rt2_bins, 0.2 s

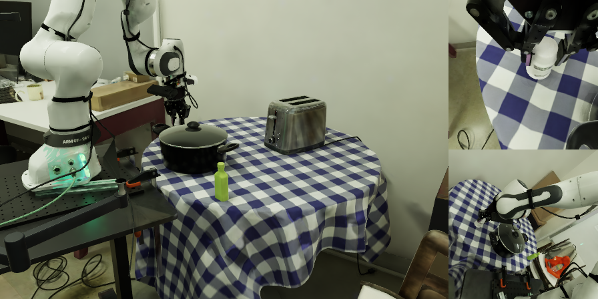R 463 258 79, 2 1 -100, 33 -94 0, 38. Camera -207 -1185 609, 49 79 -38, 85 -53 0

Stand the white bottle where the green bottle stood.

0 128 128 128 128 129 128 255
